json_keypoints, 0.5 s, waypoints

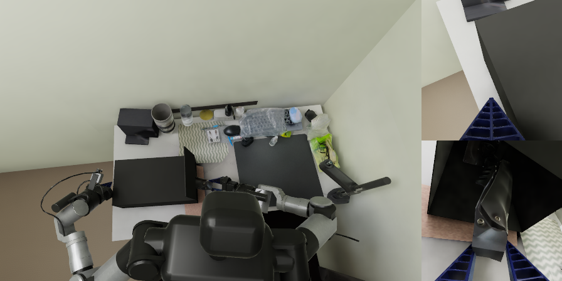R 275 43 62, 20 90 -39, 86 3 51, 39. L 242 525 129, 62 -15 -77, -23 -97 0, 0. Camera 50 22 1359, 34 2 -94, 6 -100 0
{"right": {"points": [251.1, -64.3, 108.9, 250.0, 42.6, 47.0, 300.3, 44.4, 76.8]}, "left": {"points": [167.9, 543.0, 221.2, 240.1, 515.1, 128.9, 244.8, 534.5, 128.8]}}

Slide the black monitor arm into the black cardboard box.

{"right": {"points": [251.1, -60.4, 113.2, 266.2, 48.0, 63.0, 283.4, 48.5, 73.2]}, "left": {"points": [167.9, 543.0, 221.2, 240.1, 515.1, 128.9, 244.8, 534.5, 128.9]}}
